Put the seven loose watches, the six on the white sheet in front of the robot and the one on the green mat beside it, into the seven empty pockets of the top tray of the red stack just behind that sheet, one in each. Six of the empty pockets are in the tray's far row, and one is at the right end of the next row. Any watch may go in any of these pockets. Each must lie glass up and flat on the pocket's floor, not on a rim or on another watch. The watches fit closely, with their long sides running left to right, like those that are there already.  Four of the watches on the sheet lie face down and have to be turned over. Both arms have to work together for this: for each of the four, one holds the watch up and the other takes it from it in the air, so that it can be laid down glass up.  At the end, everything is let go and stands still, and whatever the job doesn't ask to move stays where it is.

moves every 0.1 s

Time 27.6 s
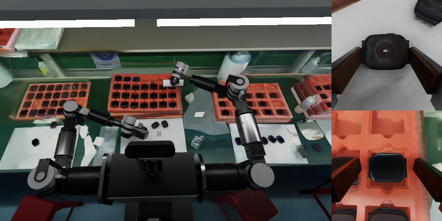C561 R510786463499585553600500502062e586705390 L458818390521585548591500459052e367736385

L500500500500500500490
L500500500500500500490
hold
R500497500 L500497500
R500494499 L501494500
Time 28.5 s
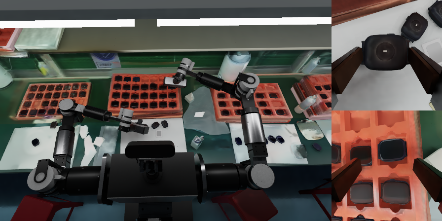C561 R509777453487589543598518494062e597701390 L461805390526587542594485471052e363732385

R498474463486511526500 L513454503484481482490
R498476464485511528500 L513454503482479480490
R499479465484511528500 L513458503482479479490e481512495
R498481466484512528500 L513460503482479479490
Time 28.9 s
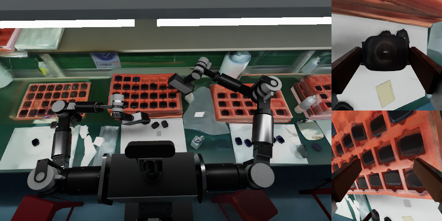C561 R507766437455585526580552469062e620706387 L467785391543585530588453508052e354734383

R498483467484512528500 L514462502482479480490
R498483467484511529500 L514463502482479480490
R498484466484511529500 L515462502482479480490
R498484466484512528500 L515462503482479480490
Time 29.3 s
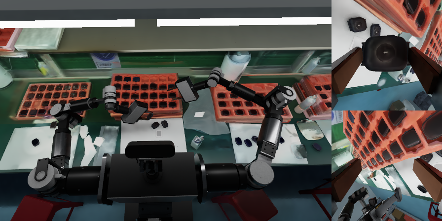C561 R506758422425564518545568442062e640720381 L474768392560576525561437548052e351739382

R497484464484512528500 L517460502482480479490
R495484462483511528500 L519458502482480479490
R493484460484510526500 L521458503483481482490
R492483459486510524500 L523459503485483483490
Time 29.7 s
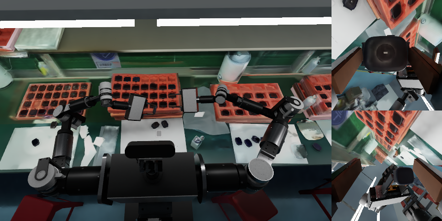C561 R503749405408533520505561421062e653730373 L482751394573562527522441577052e353742382

R489486466490507517500e510489494 L523468501490488488490
R487489474494504512500e499485502 L522477500493492492490
R489492485498502506500 L516487500496496496490
R493497494 L510495500
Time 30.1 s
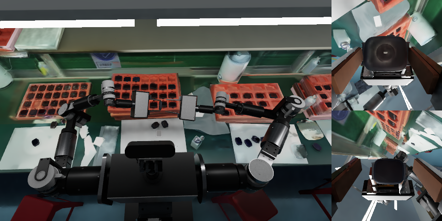C561 R499746396405522523492554416062e654728372 L490742394577557530508446584052e360741383

R496498498 L505499500
Re499506500
hold
hold
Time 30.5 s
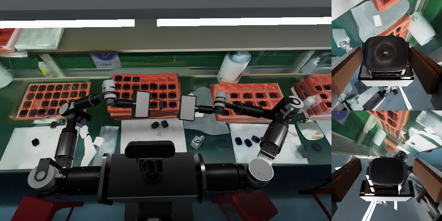C561 R498745396405521523492554416062e653730373 L491742394577557530508446584052e361741384

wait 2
R498500501
R496500501
R492500501
R489500502e488517506
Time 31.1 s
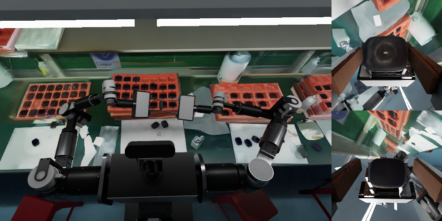C561 R495745396405522523492554416062e651731374 L491742394577557529508446584052e361741384

R489499501e489520505
R491499500
R494499500
R496499500
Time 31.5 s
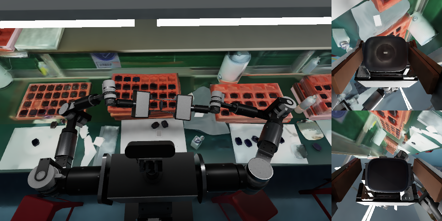C561 R492745396405521523492554416062e648736376 L491742394577557529508446584052e361741384

R498500500499500500480e496513500
R499500500499500500480e498513499
R500499500500500500490
R500500500500500500490
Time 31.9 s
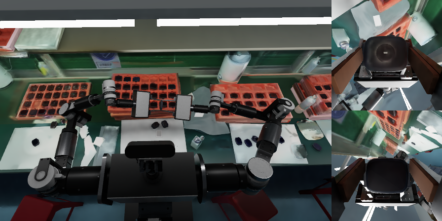C561 R492745396405522523492554416052e647739376 L491742394577557530508446584052e361741384

R500500500500500500490
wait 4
L500500500501500500514
L500500500501500500513
L500500500500500500505
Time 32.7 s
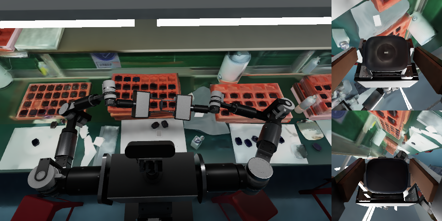C561 R492745396405522523492554416052e647739376 L491742394577557530508446584064e361741384

hold
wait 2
R503500501 L497500500
R506501502 L493500500
R511505510502499497490 L487508500503504502490
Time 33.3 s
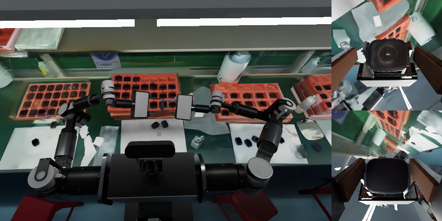C561 R494746397405523522493554416052e648738375 L489743394577557529509445583061e359741383

R515509518503498494490e510489495 L483517501507507504490
R517513531507496488490e504486499 L483528501514512508500
R516515540510494483490 L485535500519517512500
R514515545512493478490 L488536501521519513500
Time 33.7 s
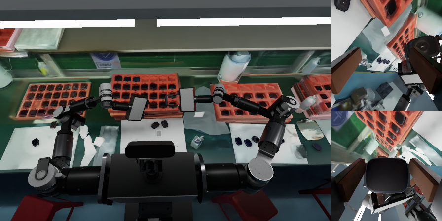C561 R501752412411540519512564424052e648731376 L482755394574561527535431563055e351744381

R512516547515491474490 L491534501522520513500
R509513545516491474490 L493533501522520513500
R507513543516491474490 L494531501522520514500
R506513541516490473490 L494530501522520514500
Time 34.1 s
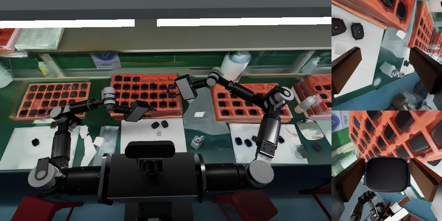C561 R505760431430568521549568446052e635719384 L479769394568568526564427522055e348743380

R505512541516490473490 L495529501523521513500
R505512540516491473490 L496529501523521513500
R505513540516491473490 L497529501522520514500
R504514541517490472490 L497529501522520514500
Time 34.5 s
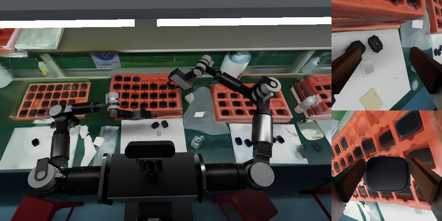C561 R508766449458585533581551471052e615708389 L478782395562573530578443476055e349741381

R504514541516490472490 L498529500523520513500
R504516543516491473490 L498531500523521513500
R504518546516491473490 L498533501522521514500
R503519544514491476490 L499536502522520513500
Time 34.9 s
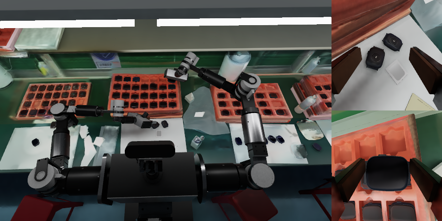C561 R510773469487585551598519493052e593703390 L477796396557574536573475436055e351739382

R502520542512492479490 L500537501521519513500
R502519533508495485490 L500534501516514510500
R501517524505497491490 L502529501511511507500
R500512514502499496490 L502519500505505503500
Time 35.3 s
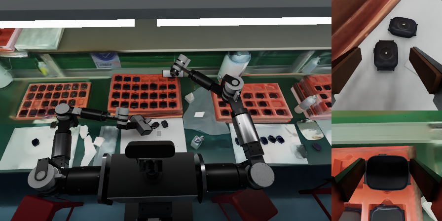C561 R510780482499580561600500501052e580707390 L477809396554573541561500420055e355740382

R500508505 L501510501e501511498
R500504502 L501505500
hold
hold
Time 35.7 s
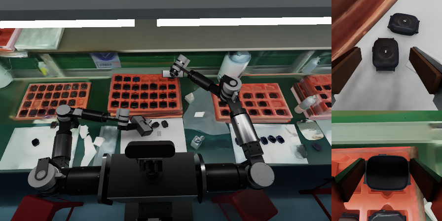C561 R510782483500580560600500501052e579709390 L477811396555573541561500420055e356743382

hold
R500501499 L502503502
R499502499500498500490 L504506503500501501500
L502504501
R500502499 L502505501
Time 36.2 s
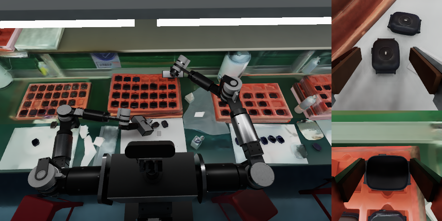C561 R510782483499580560600500502052e579709390 L479812397554573541560500420055e357743382

R500503498500499500490 L503508502
R500503499500498500490 L503508501
R500503500 L501508501
R500504499 L500509500
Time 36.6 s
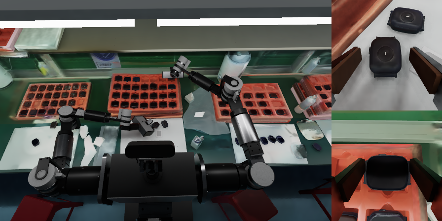C561 R510784483497580560600500504052e580709390 L479816398554573541560500420055e358745382

R500503499 L500506500
R500502500 L500504500
R500503500 L500504500e497508497
R501504500 L500503500e497508497
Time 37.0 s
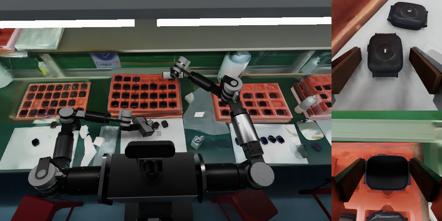C561 R510784483497580561600500504052e580710390 L479818398554573541560500420055e357747381

R501504500
R500504499
R500504499
R500503499
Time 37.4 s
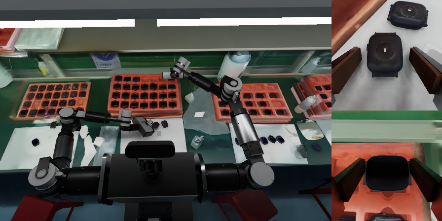C561 R510785483497579561600500504052e580711390 L480818398554573541560500420055e357748381

R500502499e502506501
R500502499e502505501
R500502499
R500502499
